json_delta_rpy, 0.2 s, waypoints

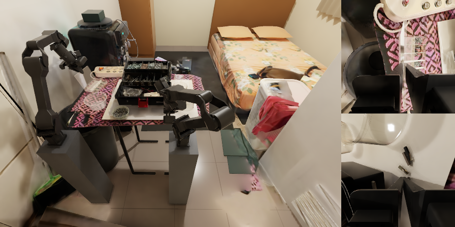R 188 -235 12, 52 4 -85, -85 -2 -52, 0. L 450 331 92, 13 -32 -94, -23 -93 28, 1. Camera -462 -249 628, 71 0 -70, 1 -100 0

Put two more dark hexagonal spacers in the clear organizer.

{"right": {"position": {"x": 0.1, "y": -4.2, "z": 10.8}, "rotation": {"roll": -0.9, "pitch": 3.5, "yaw": 4.0}, "grip": 0.22}, "left": {"position": {"x": -0.1, "y": 0.1, "z": 0.0}, "rotation": {"roll": 0.0, "pitch": 0.0, "yaw": 0.1}, "grip": 0.00}}
